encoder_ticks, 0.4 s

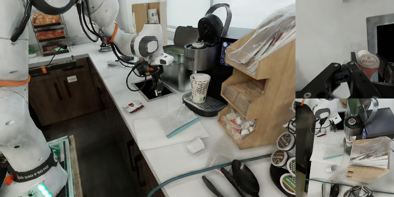R joints 7 20 13 -116 -8 136 37, 573 199 47, 3 -1 -100, 21 98 0, 34. Camera 206 -541 486, 33 80 -49, 90 -42 -9
2123,2273,2199,734,1956,3597,2464,34

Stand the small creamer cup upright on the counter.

2118,2256,2206,735,1978,3559,2451,34
